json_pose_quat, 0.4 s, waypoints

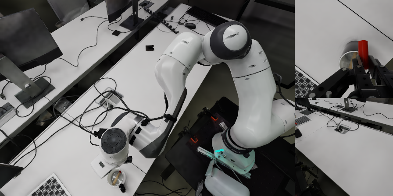R 309 488 185, 8 12 -99, -67 -73 -14, 16. Camera 138 455 929, 39 -35 -85, -67 -74 0
{"arm": {"position": [0.309, 0.488, 0.185], "rotation": [0.069, -0.930, 0.360, -0.014], "gripper": 0.016}}

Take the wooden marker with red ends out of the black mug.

{"arm": {"position": [0.327, 0.431, 0.158], "rotation": [0.035, -0.969, 0.208, -0.131], "gripper": 0.000}}
